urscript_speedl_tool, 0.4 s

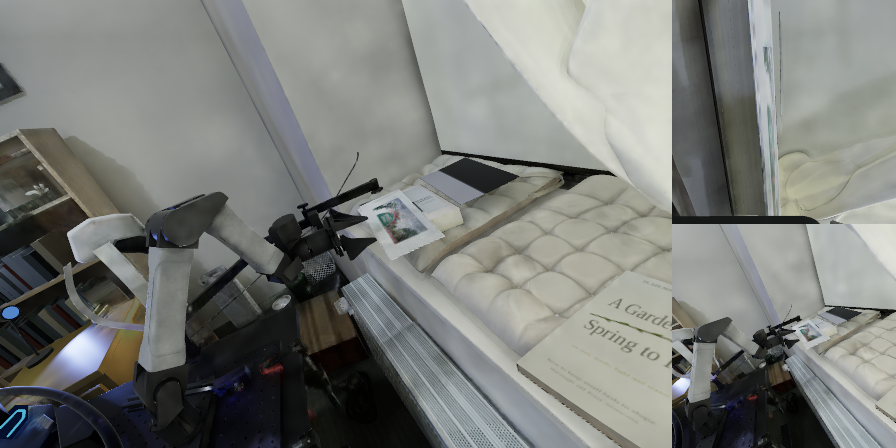R -61 332 611, 98 1 17, 1 -100 -2, 59. Camera 457, -18 42 89, 92 39 0

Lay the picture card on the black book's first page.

speedl(in_tool([-0.002, 0.002, 0.009, -0.01, -0.01, 0.00]), a=5)
rq_move(48)
